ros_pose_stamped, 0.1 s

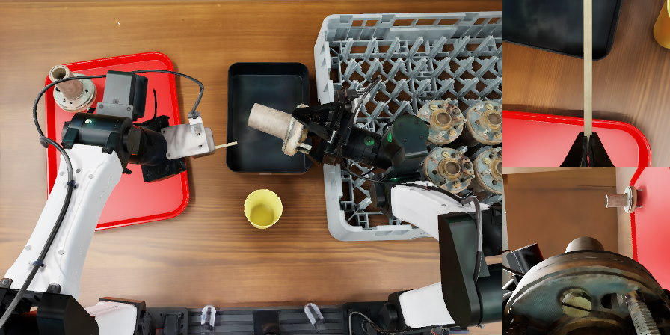R 337 -61 211, 35 94 -2, -4 0 -100, 93. L 303 146 172, 20 -40 -89, -97 -19 -13, 4. Camera 42 30 909, 30 -1 -95, -3 -100 0
right_pose: {position: {x: 0.3371, y: -0.0609, z: 0.2107}, orientation: {x: -0.700, y: 0.137, z: -0.113, w: 0.692}}
right_gripper: {position: 0.0928}
left_pose: {position: {x: 0.3030, y: 0.1463, z: 0.1719}, orientation: {x: 0.742, y: -0.630, z: 0.211, w: 0.093}}
left_gripper: {position: 0.0037}

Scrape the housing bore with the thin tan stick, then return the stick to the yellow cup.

right_pose: {position: {x: 0.3370, y: -0.0609, z: 0.2105}, orientation: {x: -0.700, y: 0.137, z: -0.112, w: 0.692}}
right_gripper: {position: 0.0523}
left_pose: {position: {x: 0.3457, y: 0.1479, z: 0.1974}, orientation: {x: 0.648, y: -0.719, z: 0.237, w: 0.085}}
left_gripper: {position: 0.0000}
